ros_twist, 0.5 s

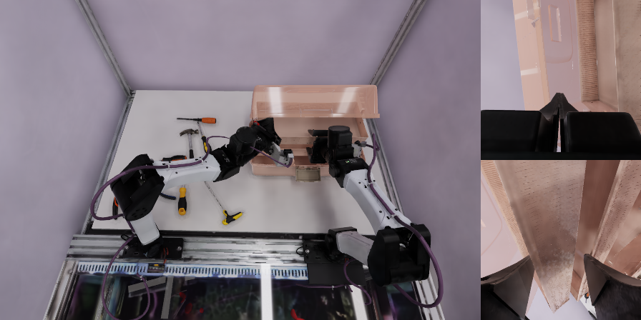R 343 -235 188, 81 0 -58, -58 0 -81, 61. L 360 -87 272, 71 -69 -12, -9 8 -99, 0. Camera -205 -8 944, 52 2 -85, 3 -100 -1

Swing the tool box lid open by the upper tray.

right_twist: {linear: {x: 0.001, y: -0.001, z: -0.001}, angular: {x: 0.00, y: 0.00, z: 0.00}}
right_gripper: {position: 0.058}
left_twist: {linear: {x: 0.000, y: 0.000, z: 0.000}, angular: {x: 0.00, y: 0.00, z: 0.00}}
left_gripper: {position: 0.000}
